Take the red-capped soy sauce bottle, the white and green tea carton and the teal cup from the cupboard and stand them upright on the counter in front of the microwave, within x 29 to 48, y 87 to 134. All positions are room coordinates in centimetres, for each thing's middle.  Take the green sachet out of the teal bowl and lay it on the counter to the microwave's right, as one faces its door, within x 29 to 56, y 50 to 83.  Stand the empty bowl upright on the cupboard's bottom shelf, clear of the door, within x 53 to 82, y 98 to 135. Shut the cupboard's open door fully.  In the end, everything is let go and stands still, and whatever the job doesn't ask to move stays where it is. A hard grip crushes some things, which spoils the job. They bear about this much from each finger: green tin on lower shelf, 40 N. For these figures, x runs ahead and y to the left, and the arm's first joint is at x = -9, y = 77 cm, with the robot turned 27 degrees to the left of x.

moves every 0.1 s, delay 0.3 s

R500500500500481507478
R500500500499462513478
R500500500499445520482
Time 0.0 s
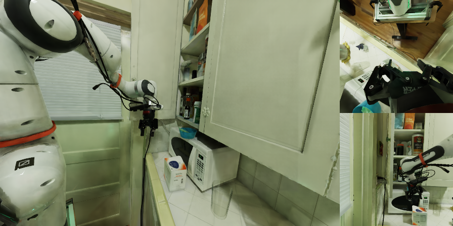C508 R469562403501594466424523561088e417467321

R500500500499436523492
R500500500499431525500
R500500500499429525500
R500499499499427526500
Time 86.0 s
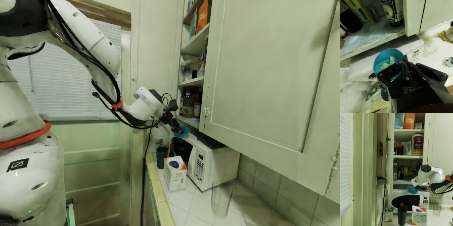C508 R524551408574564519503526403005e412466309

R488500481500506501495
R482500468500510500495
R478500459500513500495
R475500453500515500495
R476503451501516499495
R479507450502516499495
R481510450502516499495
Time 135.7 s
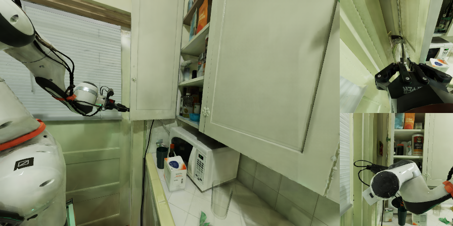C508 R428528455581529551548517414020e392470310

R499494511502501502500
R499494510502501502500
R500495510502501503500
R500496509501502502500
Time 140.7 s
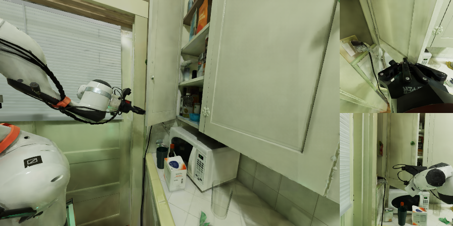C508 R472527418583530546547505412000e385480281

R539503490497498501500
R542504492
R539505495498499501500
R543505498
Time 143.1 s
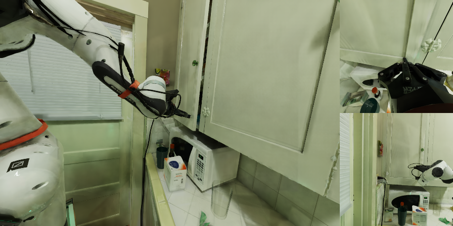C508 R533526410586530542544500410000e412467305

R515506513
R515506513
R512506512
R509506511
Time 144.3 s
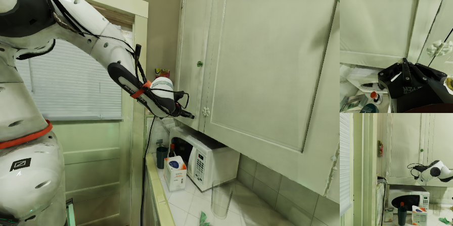C508 R539528414584531544546500411000e418466310

R499498499
R500498499
R500498499
R500498499
R500498499
R500498499
R500498499
R501498499
R502498499
R502499499
R502499499
R502499499
R502499499
R502499499
R502499499
R502499499
R502499499
R502499499
R502499499
R502499499
R502499499
R502499499
R493499496500501499540
R485499493500501499540
R471500488500501499540
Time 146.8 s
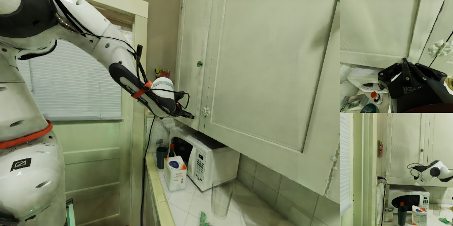C508 R539528415584531544546500411000e418466310

R461503484499501500540
R458506484499502500540
R457507483498502500540
R461508482498502500540
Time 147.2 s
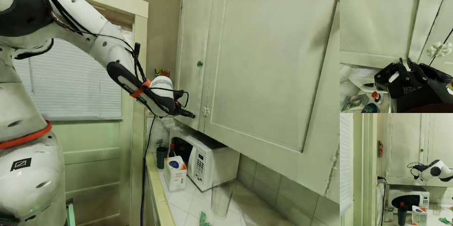C508 R536525414584530545547501412033e416466308

R466510482497502500536
R470510483497503500526
R474511485497503499516
R478511487497503499506
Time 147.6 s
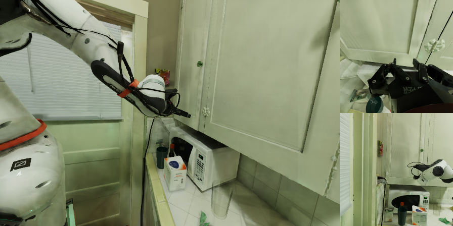C508 R527525412583530546548502412072e410467302

R481512488497503500500
R482511488497503500500
R482511489497503500500
R482511489497502500500
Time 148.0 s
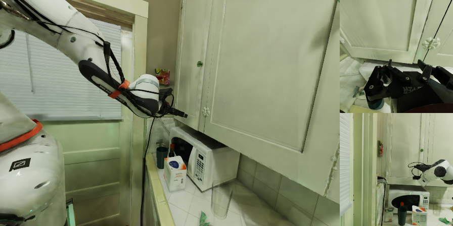C508 R522524410584530546547502412088e405468299

R484511489497502500500
R487511490497502500500
R489511491497503500500
R490512493497503500500
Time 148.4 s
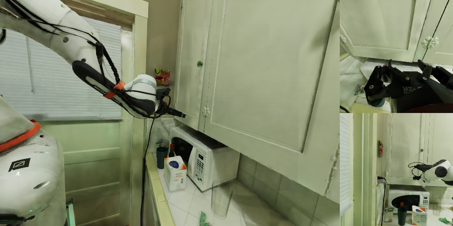C508 R519524409584530546547502412088e403469297

R491512493497502500500
R492512493497502500500
R493510494498502500500
R495506495
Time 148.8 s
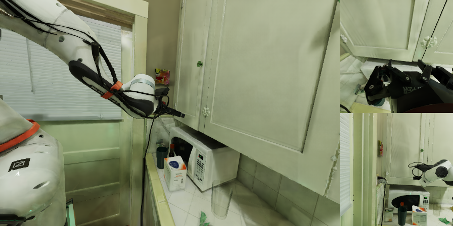C508 R518525408584530545547502412088e402469297

R497502497
hold
hold
R501499501
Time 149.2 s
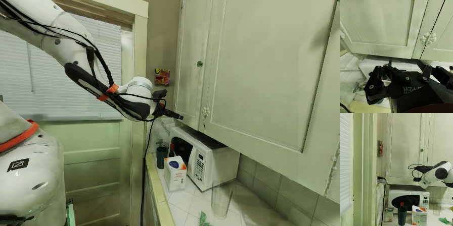C508 R517528407585531543545500411088e400470296

R501500502
R501500502
R501500502
R501500502
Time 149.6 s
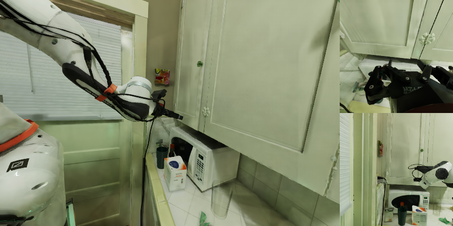C508 R517527407585530543545500411088e400470296

R501500502
R501500502
R501500502
R501500502
R501500502
R501500502
R501500502
R501500502
R501501502
R501501502
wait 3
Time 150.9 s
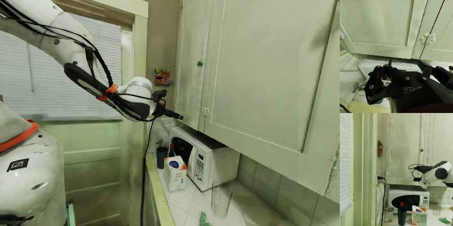C508 R517527407585531543545500411088e400470296

done
